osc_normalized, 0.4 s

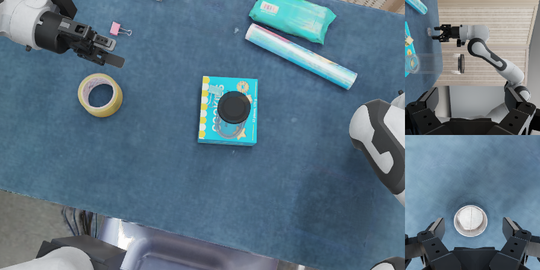R 597 -331 45, -1 1 -100, -68 74 2, 75. L 479 267 279, 1 -100 0, 0 0 100, 85. Camera 243 -6 1086, 18 7 -98, 36 -93 0

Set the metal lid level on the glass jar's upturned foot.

[-0.002, -0.001, -0.027, 0.000, 0.000, 0.000, -0.76, 0.000, 0.000, 0.000, 0.000, 0.000, 0.000, -0.99]
